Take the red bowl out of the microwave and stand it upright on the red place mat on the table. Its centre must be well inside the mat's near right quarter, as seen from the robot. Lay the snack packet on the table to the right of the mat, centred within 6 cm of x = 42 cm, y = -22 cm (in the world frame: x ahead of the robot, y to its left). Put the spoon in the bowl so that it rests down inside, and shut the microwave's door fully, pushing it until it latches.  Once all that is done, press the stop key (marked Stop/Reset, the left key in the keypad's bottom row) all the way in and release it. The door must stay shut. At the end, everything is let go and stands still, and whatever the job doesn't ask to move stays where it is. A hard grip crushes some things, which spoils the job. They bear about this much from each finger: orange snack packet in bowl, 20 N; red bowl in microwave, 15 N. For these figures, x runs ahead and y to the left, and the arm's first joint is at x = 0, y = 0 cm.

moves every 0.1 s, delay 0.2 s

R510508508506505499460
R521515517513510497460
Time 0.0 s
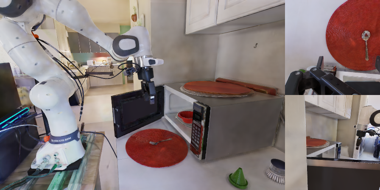C516 R509558409511599488475515596088e391455394

R520515516512510497460
R525520518515512497460
R529522522517514497463
R524516519514512498473
R527518520515513498482
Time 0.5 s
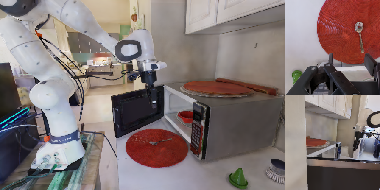C516 R515563414514599500484502599052e396454394

R531518524517514497491
R527513520513511497500
R530516520514512497500
R534518522516513496500
R528514517513510497500
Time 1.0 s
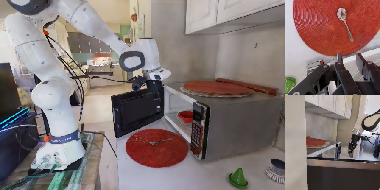C516 R522570421518597516500483599029e407453394

R530517517514510497500
R534519520516512496500
R529514516512509496500
R532518517512510496500
R536519519514511495500
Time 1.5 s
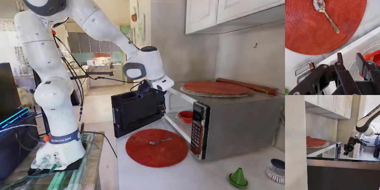C516 R531576429525591532515463592029e418454396

R530514515511509496500
R534518515512510496500
R537520518514512495500
R532515514511509495500
R534518517512510495500
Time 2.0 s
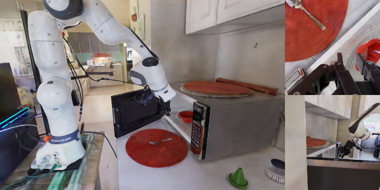C516 R539582436533583544526447580029e429456401

R537520521514512495500
R530514519512509496500
R531516518512508496500
R531515517512508496500
R531513517513509495500
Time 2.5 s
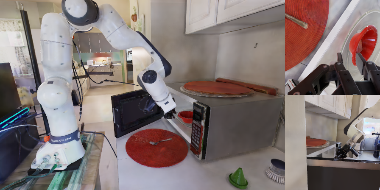C516 R548588442543574552535433566029e441460406

R525510511509506496500
R522509508508505496500
R521506507507505497500
R520505507507505496500
R518504507506504497500
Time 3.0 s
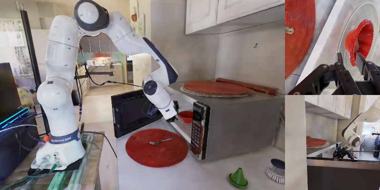C516 R554593448550566556540425553029e449465409

R516504506506504497500
R515504505505503497500
R515503504505503497500
R514503504505503497500
R513502503504503497500
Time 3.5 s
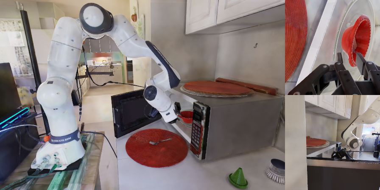C516 R558595450554561558542421545029e452467411

R510501501502502497500
R508500500501501497500
R507498500
R507498500
R506498500
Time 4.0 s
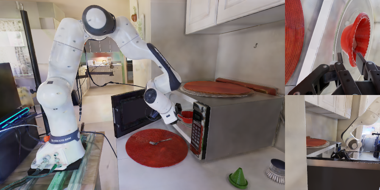C516 R560597451556559558542419542029e454469411

R505498500
R503500500
hold
hold
hold
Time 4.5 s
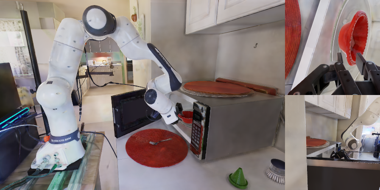C516 R561596451558558558540418541029e455469411

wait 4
R508506510
R516512521
R518515524
R521521525
R522525523
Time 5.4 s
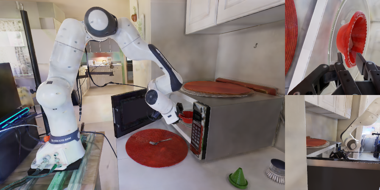C516 R563597454558556559540417540029e456470412

R517521516
R515519514
R513517512
R511514510
R510512509497500501500
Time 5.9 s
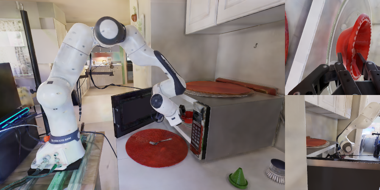C516 R569603462558555560540417539029e463477416

R506509505497500501500
R503506503497501501500
R501504501497501501500
R499503501497501502500
R499502501497500502489
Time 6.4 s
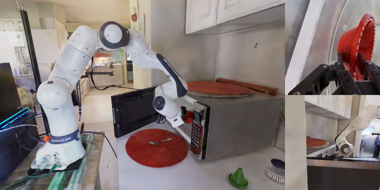C516 R572606464558555560539417539029e466481417

R498502501497500502489
R498502501497500501492
R498502501
hold
R500501498
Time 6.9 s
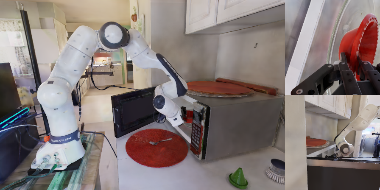C516 R572606465558557559540418541018e466481418

R501501497
R501501498
hold
hold
R497488498
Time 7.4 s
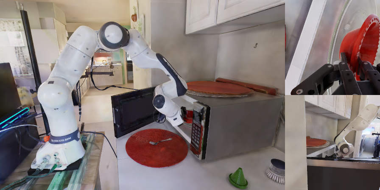C516 R572606464558558558540418542018e465481419

R494476495
R493477495
R493479496
R491484497
R490489498
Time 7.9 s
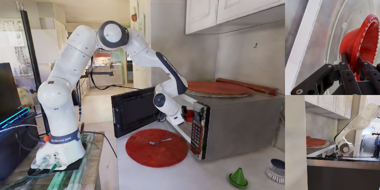C516 R573604463558558558540418541018e465480418

R490492498
R490493498
R492492499
R494493499
R497495500
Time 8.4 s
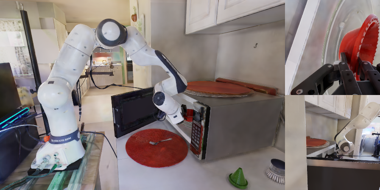C516 R572602463558558558540418542018e463478418

R499498501
hold
R501502501
R501502501
R502502501
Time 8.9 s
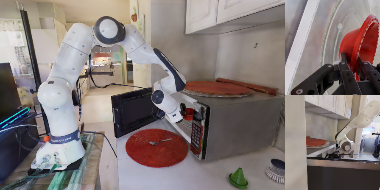C516 R570600462557558558540418541018e462476417

R502502501
R502502500
R502502500
R502502500
R502502500
R502502500
R502502500
R502501500
R503500501
R503500501
R502499501
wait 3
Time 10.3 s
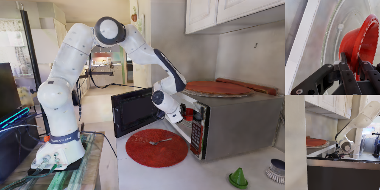C516 R571601463557558558540418541018e462477417

hold
R490501489
R479501479500499501500
R475501476
R468497469500498500500
R462492466499497499500
R457489463499497499500
R463488471499497499500
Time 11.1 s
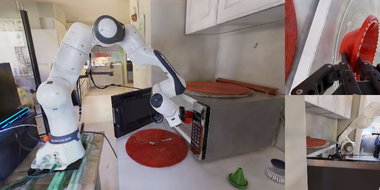C516 R567604456556559559542419541018e462475414

R462487471499497498500
R460488471499497498500
R457489467499497498500
R464489473500497499500
R463489471500497498500
